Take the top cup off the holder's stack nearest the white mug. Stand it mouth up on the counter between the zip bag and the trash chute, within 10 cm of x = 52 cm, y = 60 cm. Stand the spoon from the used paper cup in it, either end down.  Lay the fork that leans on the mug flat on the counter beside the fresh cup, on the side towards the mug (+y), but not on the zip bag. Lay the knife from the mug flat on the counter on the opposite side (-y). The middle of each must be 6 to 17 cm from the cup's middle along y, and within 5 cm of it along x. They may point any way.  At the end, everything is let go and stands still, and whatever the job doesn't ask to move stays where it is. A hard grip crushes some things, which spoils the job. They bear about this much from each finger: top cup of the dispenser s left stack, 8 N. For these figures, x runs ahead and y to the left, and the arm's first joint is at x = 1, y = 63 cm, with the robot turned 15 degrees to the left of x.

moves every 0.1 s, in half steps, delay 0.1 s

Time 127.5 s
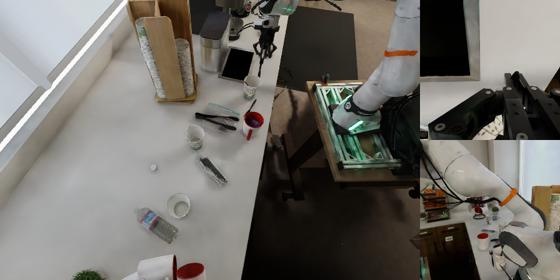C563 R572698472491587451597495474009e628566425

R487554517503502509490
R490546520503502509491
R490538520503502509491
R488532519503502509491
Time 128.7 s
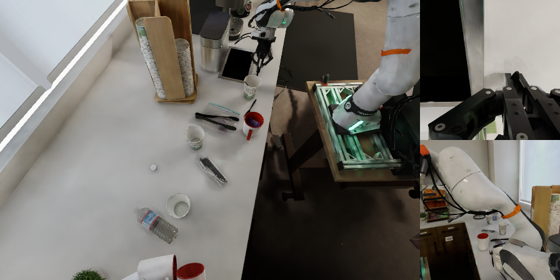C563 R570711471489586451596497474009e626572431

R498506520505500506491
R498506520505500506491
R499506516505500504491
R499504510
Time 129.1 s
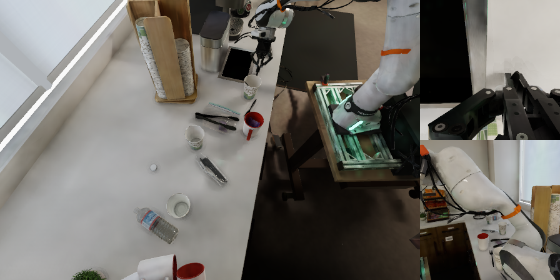C563 R570711473488587452596499474009e627572431

R499504504
hold
hold
hold
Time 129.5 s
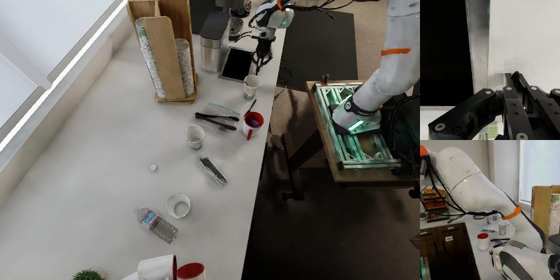C563 R570712474487587453596500474009e627572432

hold
hold
R500498500500500500518
R500498500500500500518
R500498500500500500517
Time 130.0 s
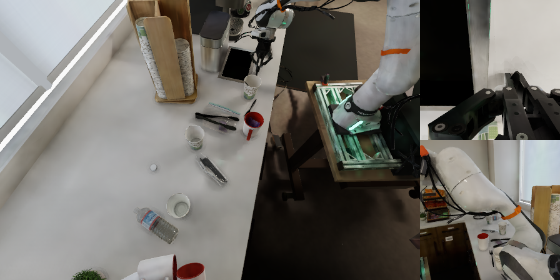C563 R570712474487587453596500474018e627572432

R500498500500500500508
hold
hold
hold
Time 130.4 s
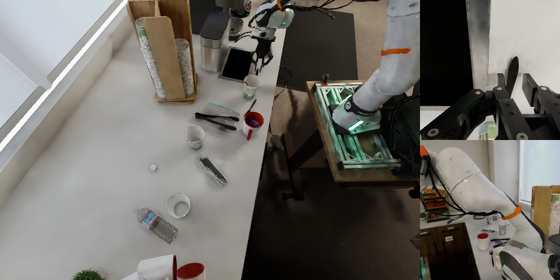C563 R570712474487587453596500474026e627572432

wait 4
R501480502
R503460505
R506428508
R510400509
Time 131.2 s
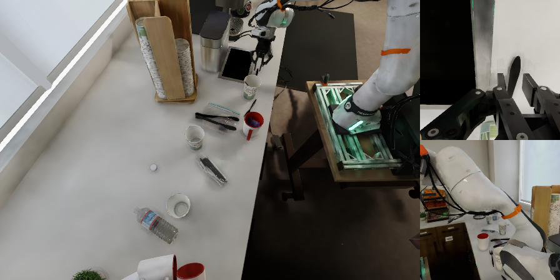C563 R569709475486588454596501474026e628571431

R515374511
R519360514
R521356515495502494500e556446473
R521358515495502494500e556452475
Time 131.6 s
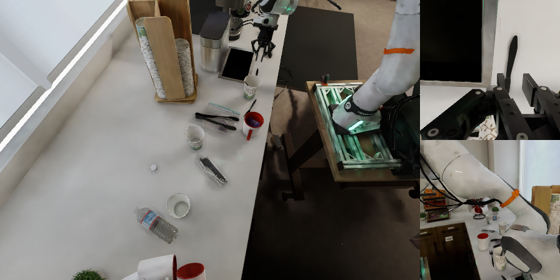C563 R569691479486588454597503475026e633565428

R519400506495502494500
R517442499495502494500
R514476490495502494500
R511496485496502493500
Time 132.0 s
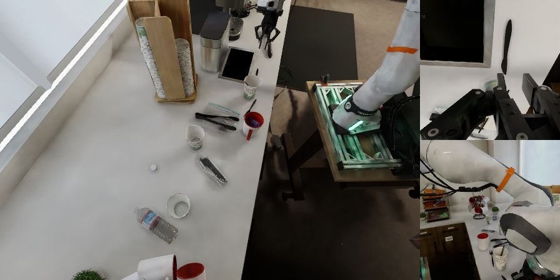C563 R570679482485588454597503474026e638561425

R509500484496502493500
R510500486496502493500
R509500490495502494500
R508498494
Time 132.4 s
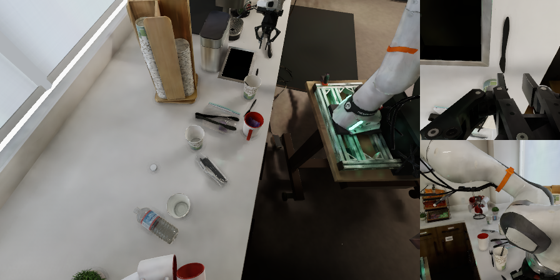C563 R571679480487587453596500474026e638561425

R505498497
hold
hold
hold
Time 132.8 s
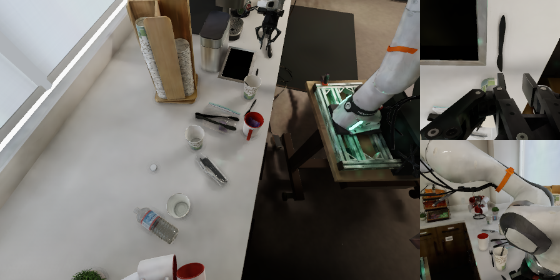C563 R572679480487587452596499473026e638561425

hold
hold
hold
hold
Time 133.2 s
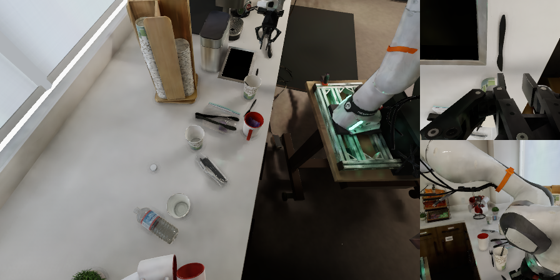C563 R571679480487587452596499473026e638561425

hold
hold
hold
hold
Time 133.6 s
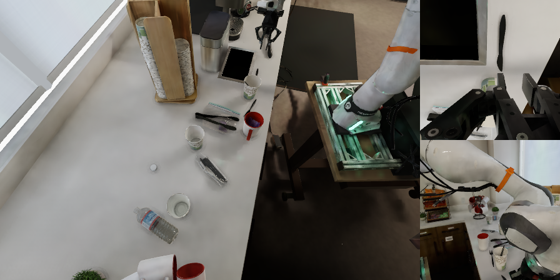C563 R571679480487587452596499473026e638561425

hold
hold
hold
hold
